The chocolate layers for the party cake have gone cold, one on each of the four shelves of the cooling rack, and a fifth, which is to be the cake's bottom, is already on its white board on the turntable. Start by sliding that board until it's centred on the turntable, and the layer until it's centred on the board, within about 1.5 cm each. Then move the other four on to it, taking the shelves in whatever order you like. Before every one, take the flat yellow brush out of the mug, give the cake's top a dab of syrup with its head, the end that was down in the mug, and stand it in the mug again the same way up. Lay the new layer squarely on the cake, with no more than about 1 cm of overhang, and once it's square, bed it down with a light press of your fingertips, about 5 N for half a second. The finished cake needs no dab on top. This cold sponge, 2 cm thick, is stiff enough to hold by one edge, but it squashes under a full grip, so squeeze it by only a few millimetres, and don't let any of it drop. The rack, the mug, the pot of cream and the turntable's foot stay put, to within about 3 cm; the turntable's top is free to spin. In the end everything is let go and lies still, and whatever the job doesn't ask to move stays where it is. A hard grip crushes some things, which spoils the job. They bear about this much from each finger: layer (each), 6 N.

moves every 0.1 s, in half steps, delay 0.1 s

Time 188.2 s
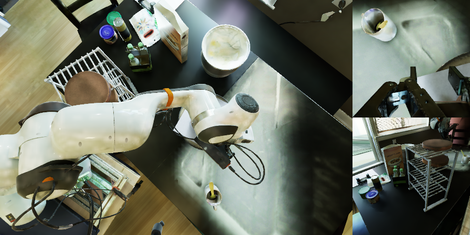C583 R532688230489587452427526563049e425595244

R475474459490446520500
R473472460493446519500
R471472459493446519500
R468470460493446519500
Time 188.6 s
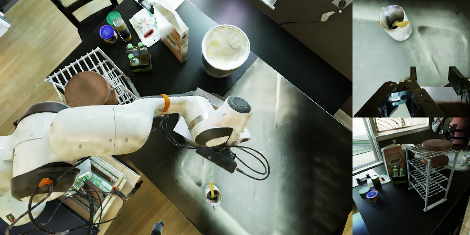C583 R533689223495583445411521540049e424592243

R468472460492446521500
R467474462492446521500
R468478460492446521500
R469482458492446521500
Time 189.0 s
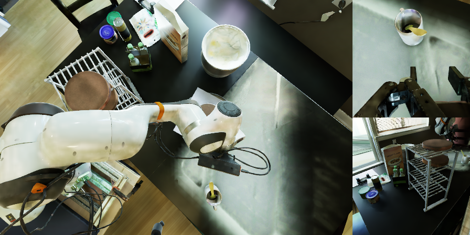C583 R533689216503580440402514515049e422588241

R470488452492446521505
R474494445493446519505
R478506436493450519500
R480518428494452517500
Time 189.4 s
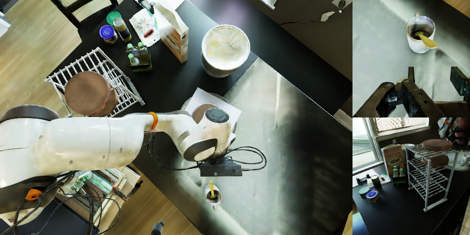C583 R533692209512578438401506488055e421585239

R479510443496466513500
R483516449498478508500
R486516460499486506500
R493518465500490504500
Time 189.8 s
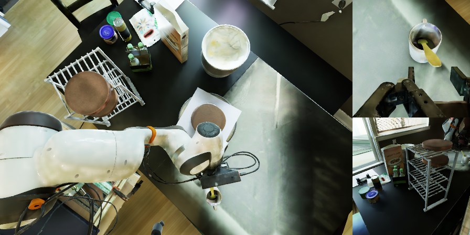C583 R532699200516578439403501475055e422585236

R495510473499492502500
R496510476
R497508479
R499506479
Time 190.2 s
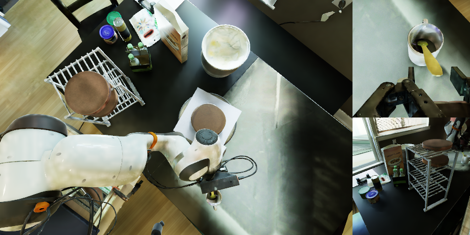C583 R533703196517578440404500474055e423586235

R499502479
R500500482
R502496483
R502494483
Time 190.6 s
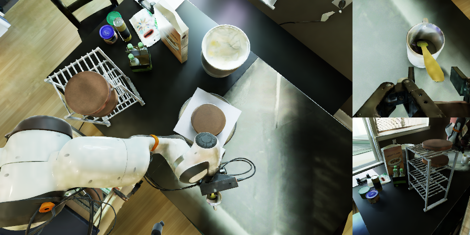C583 R533706194517578440404500474055e425588234

R503494484
R504492487
R504488491
R504484493
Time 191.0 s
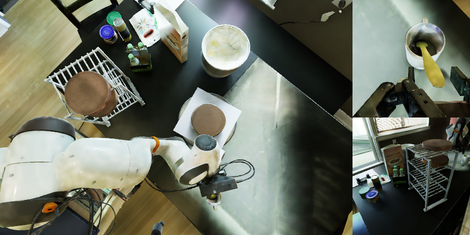C583 R533708193516579440404500474055e426589234

R504480495
R504478495
R503480495
R500482496
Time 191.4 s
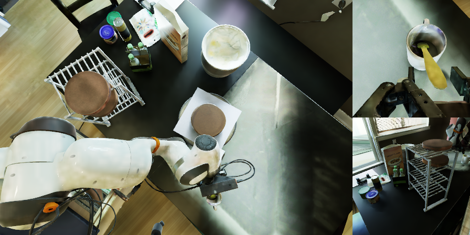C583 R534707192517578440404500472055e426589234

R496486498
R493490501
R492492503
R490496502
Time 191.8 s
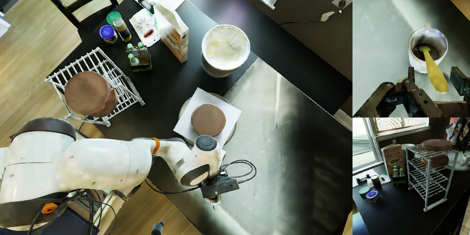C583 R534706192518578440404500472055e425589234

R490498502
R488500501
R488502501
R491500500
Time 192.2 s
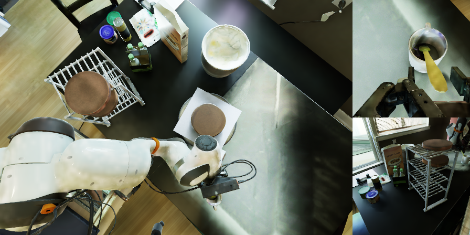C583 R534706192518578440404500472055e425588234

R496500500
hold
hold
hold
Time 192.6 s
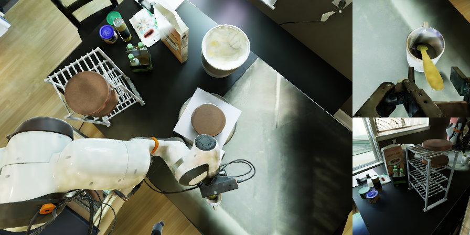C583 R533706192517578439404500472055e425588234

hold
R503500499500502500460
R502500501500502500460
R502500501500502500460
R504500502500500500460
